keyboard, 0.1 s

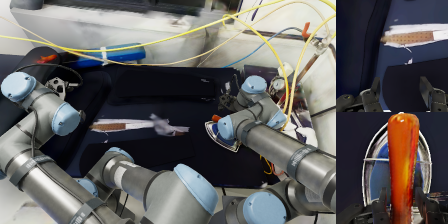R 312 825 460, 0 100 1, 48 -1 88, 41. L -369 670 399, 1 97 26, 100 0 -4, 56. Camera 922, 1 84 55, 100 -1 0

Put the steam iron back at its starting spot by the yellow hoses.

R> r1 z20 L> a6 f23 s13 k2 x11
